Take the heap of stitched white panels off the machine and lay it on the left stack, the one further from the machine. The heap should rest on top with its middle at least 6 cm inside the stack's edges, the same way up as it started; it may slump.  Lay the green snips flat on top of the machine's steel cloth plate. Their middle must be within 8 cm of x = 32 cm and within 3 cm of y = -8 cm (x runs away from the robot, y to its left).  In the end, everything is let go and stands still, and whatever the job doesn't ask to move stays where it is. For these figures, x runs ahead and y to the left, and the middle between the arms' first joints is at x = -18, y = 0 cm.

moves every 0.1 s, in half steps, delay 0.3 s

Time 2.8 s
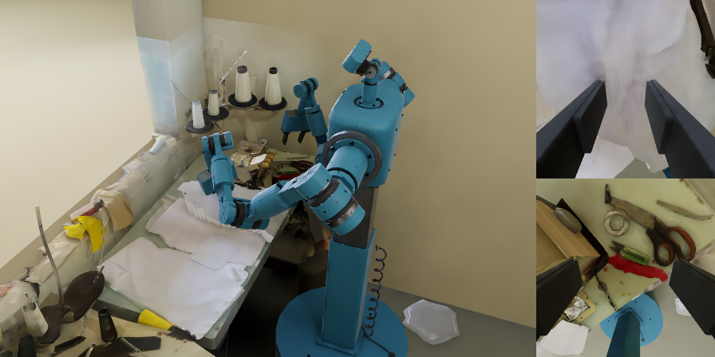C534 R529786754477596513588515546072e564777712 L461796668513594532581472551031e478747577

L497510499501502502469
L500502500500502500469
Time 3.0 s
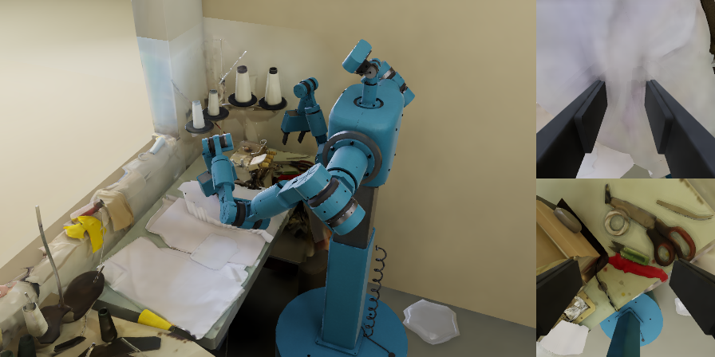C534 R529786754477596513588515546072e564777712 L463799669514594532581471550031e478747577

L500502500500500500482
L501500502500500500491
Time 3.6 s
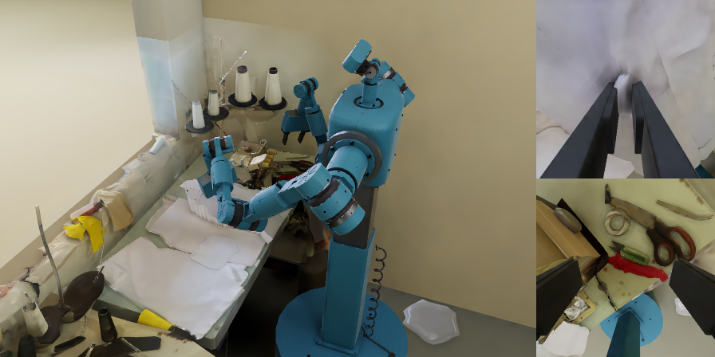C534 R529786754477596513588515546072e564777712 L461800669513594532581472551009e477746576

L496474489
L494476490
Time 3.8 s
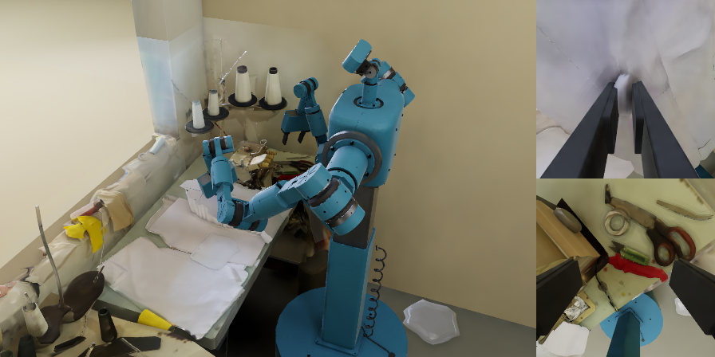C534 R529786754477596513588515546072e564777712 L462800669513594532581472551009e476746576

L494476490
L493476488e482484486
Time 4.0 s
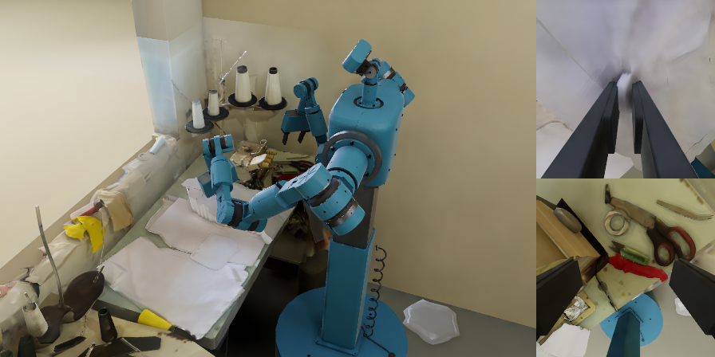C534 R529786754477596513588515546072e564777712 L462797667513594531582472550009e476745575

L494480491e482486486
L496490495
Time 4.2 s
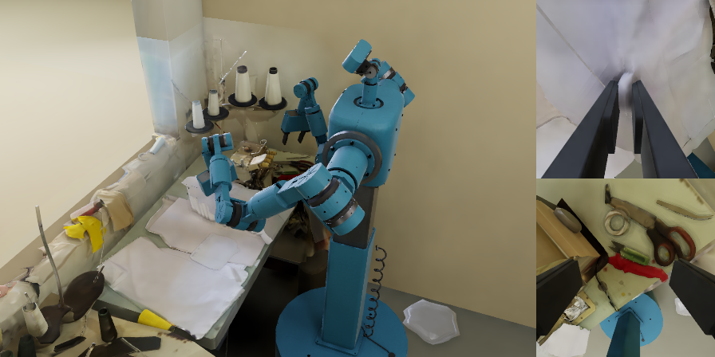C534 R529786754477596513588515546072e564777712 L461795666513594531582472550009e474744574

hold
hold
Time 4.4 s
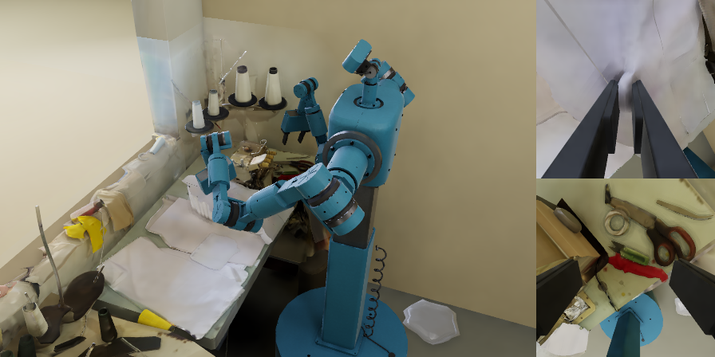C534 R529786754477596513588515546072e564777712 L461792665513594532581471550009e473743573

hold
hold
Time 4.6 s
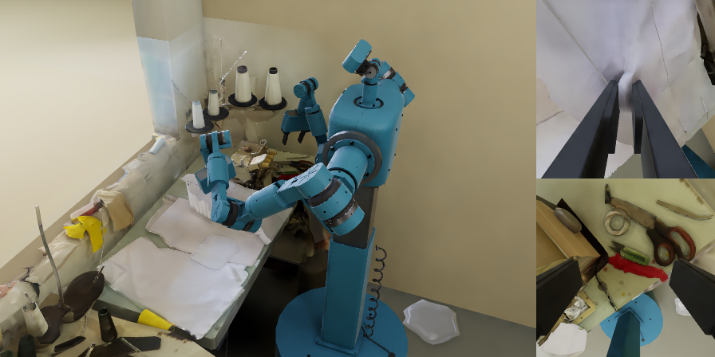C534 R529786754477596513588515546072e564777712 L461792665513594532582471550009e472743573

L496478495e494490500
L487418484497498499492e481460505
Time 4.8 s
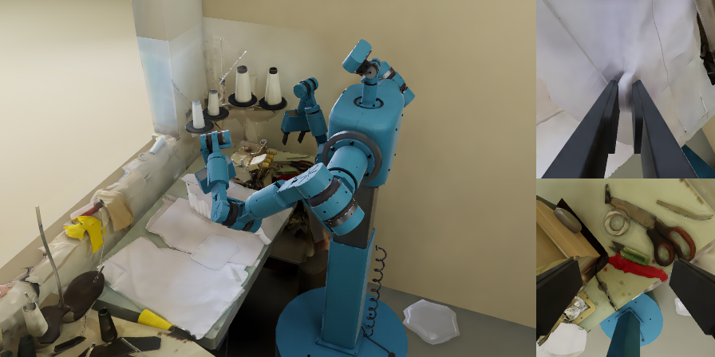C534 R529786754477596513588515546072e564777712 L461792665513594532581471550009e472743573

L481352467494496500492e470428512
L482312453493494503492e467406515
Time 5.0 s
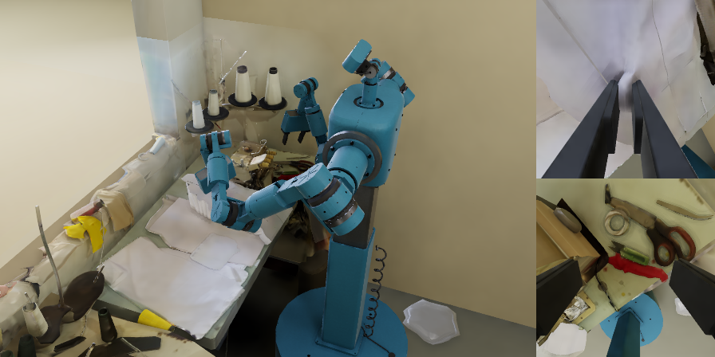C534 R529786754477596513588515546072e564777712 L460790664513594531582472550009e471741573

L490308446494496507492e470400512
L496338446495500509492e478414509
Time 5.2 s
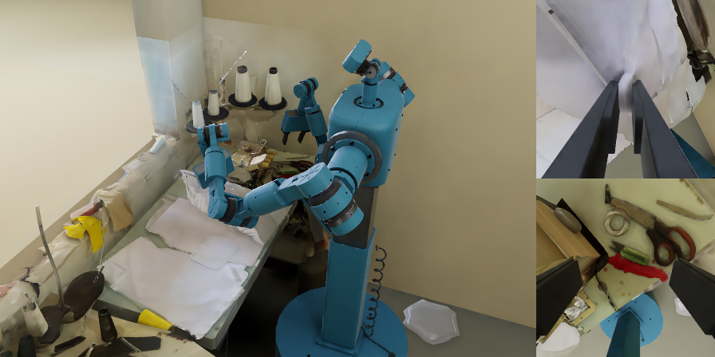C534 R529786754477596513588515546072e564777712 L458775660513595528580473553009e469734574

L499398464e487444505
L497460488e496478501
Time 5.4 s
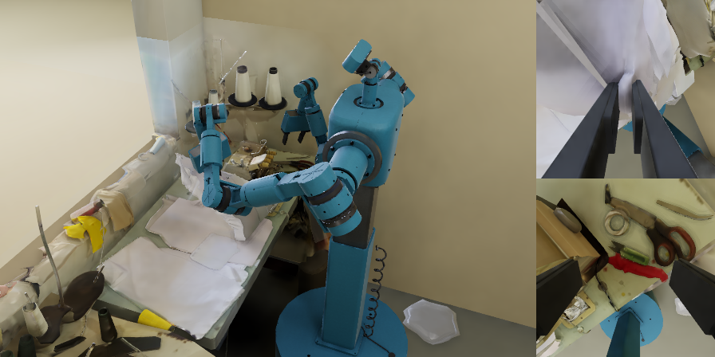C534 R529786754477596513588515546072e564777712 L457754653511596525580476555009e465724575

L499494498
hold
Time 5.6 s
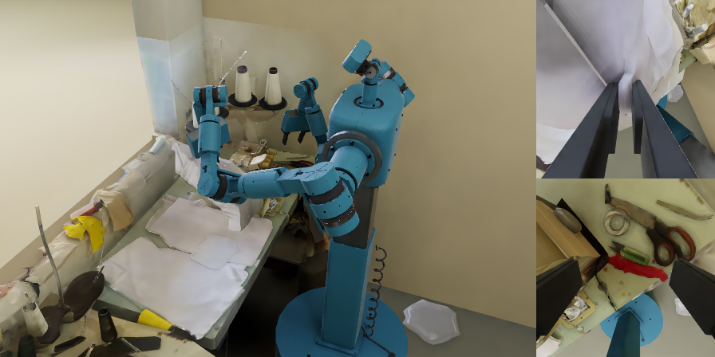C534 R529786754477596513588515546072e564777712 L457742649509597525581479555009e464718576

hold
hold
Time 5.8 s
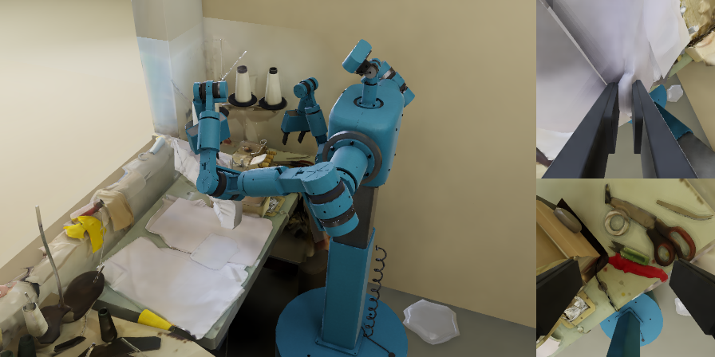C534 R529786754477596513588515546072e564777712 L457741649509596525581479555009e464717576

L496506478497498497492e496504489
L488520414487498490492e481520456
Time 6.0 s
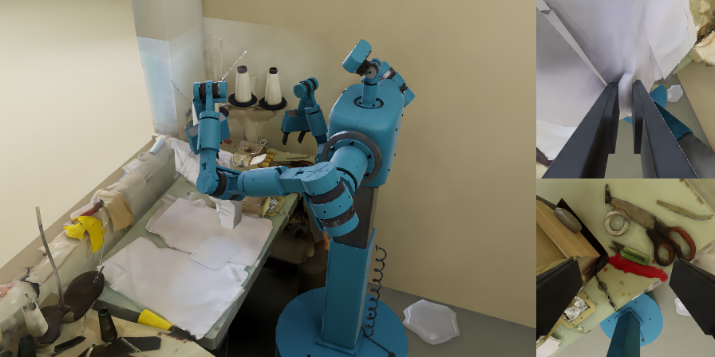C534 R529786754477596513588515546072e564777712 L457741649509596525581479555009e464717576

L480536338479500485492e468536412
L475542278471500481492e462548375
